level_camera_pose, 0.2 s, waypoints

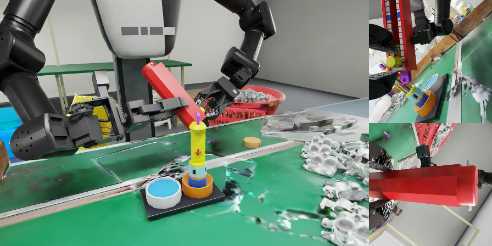R -9 173 601, 84 -1 54, 43 -58 -69, 47. L 45 192 617, -60 24 -76, 68 65 -33, 31. Camera 366, -1 34 94, 100 2 0
R498543400584499554543442431047 L511548404440524424568565467031

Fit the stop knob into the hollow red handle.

R498544400584499554543442431031 L511548404440524424568565467032
